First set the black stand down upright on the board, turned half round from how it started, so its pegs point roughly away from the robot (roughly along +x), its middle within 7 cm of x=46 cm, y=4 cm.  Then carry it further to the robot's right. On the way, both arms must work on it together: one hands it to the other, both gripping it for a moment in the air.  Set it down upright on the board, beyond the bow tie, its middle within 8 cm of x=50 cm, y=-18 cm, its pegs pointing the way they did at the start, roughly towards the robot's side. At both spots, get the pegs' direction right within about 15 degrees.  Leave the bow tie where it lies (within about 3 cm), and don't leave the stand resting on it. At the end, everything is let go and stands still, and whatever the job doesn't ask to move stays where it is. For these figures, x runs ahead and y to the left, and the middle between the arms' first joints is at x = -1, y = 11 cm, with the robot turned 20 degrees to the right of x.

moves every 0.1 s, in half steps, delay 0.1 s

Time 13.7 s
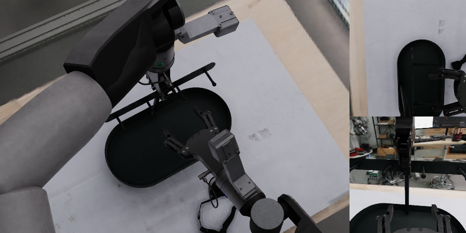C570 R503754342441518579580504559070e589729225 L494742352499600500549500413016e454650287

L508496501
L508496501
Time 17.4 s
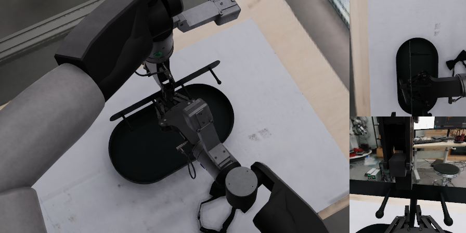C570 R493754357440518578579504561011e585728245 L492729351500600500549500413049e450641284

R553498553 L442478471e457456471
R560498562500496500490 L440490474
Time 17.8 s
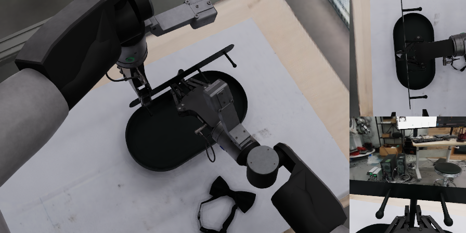C570 R504755368437519576577504563011e589726252 L482726346500600500550500413049e442636279

R565516567500496498490 L486506489
R563524565 L493504495e505484497
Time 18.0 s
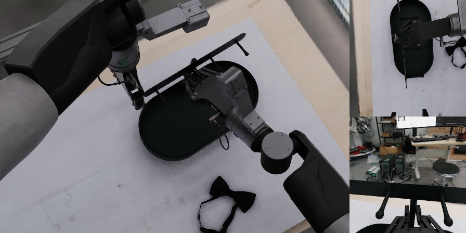C570 R510757374435519574576504565011e591724256 L480726344500600500550500413049e440635278

R555526555500500500490 Le513480498
R544526545
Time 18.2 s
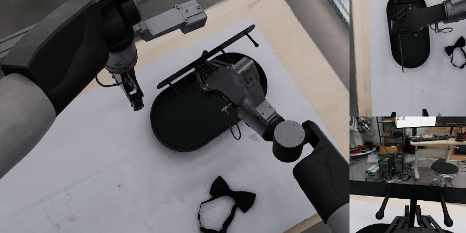C570 R515760379435519573575503566011e591723260 L480726344500600500550500413049e441633278

R530522534500500500490
R518518524 L502504498
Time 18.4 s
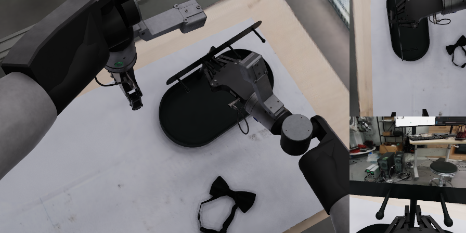C570 R519762382434519573575503566011e590721264 L479726345500600500550501413049e441633278

R508518510 L502502498
R507516503
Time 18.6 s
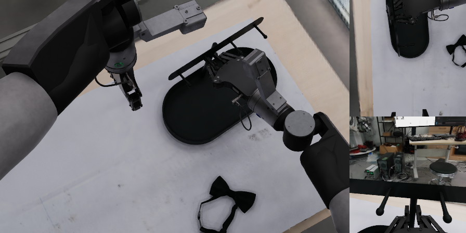C570 R519763383434518573575503566011e589721265 L480726344500600500550500413049e441633278

R504516501 Le510488500
R504516501 Le510488500
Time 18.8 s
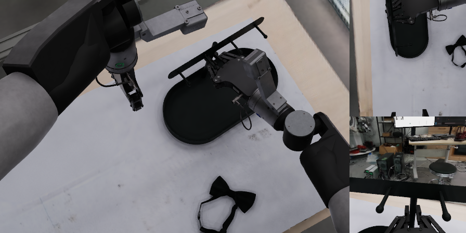C570 R519763384434518573575503566011e589720266 L480727344501600500550499413049e442632278

R504514499496500499525 L495498503
R504512499496500499525
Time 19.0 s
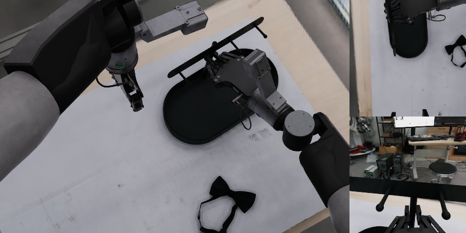C570 R519764384434518573575503567015e588720266 L480726344500600500549500413049e442632278

R504510499498502500519
R506510499498502500505
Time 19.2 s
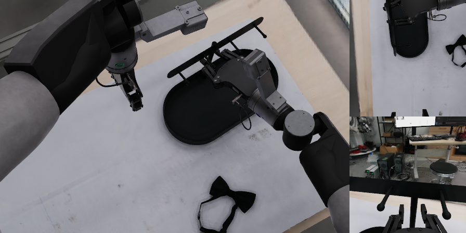C570 R519763384434518573575503567034e588720266 L480726344500600500549500413049e442632278

R504512499
R504510499
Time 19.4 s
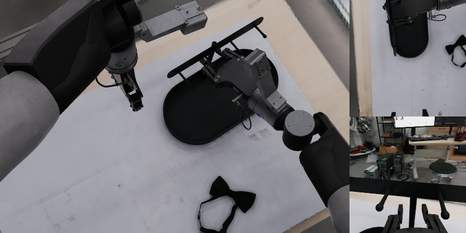C570 R519764384434518573575503566035e588720266 L480726344500600500550500413049e442631278

R502506498
hold
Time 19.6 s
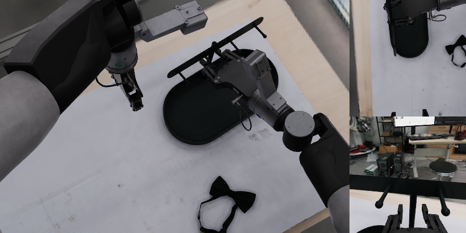C570 R519765384434519573575503566035e588720266 L480726344500600500550500413049e443631278

hold
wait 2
R510498490500500500525
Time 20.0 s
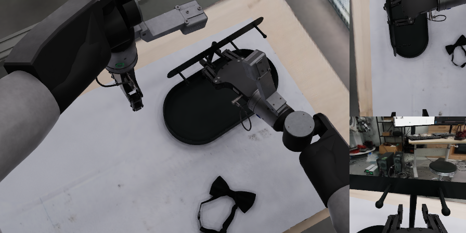C570 R519765384434519573575503566035e589720266 L480726344500600500550500413049e443631278

R518494479500500500525
R541490457500500500516
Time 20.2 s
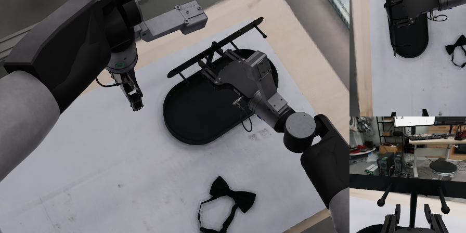C570 R521764382434519573575504566056e591721263 L480726344500600500550500413049e443631278

R556486439
R564490433
